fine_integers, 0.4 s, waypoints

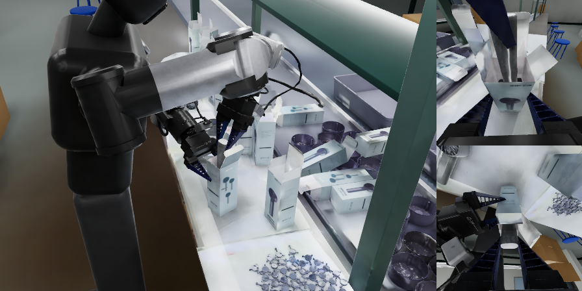R 281 -12 228, -36 -17 -92, 43 -90 0, 36. L 272 3 122, 39 -84 -37, -91 -42 0, 69. Camera 28 -898 832, 22 81 -55, 96 -26 0
28149,-1204,22824,29161,6659,-6126,3566,27180,270,12223,18473,-11833,12485,6917

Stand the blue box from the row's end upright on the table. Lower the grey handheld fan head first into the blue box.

28267,-1158,18954,29131,6518,-6374,0,27262,350,12207,18483,-11838,12507,6478
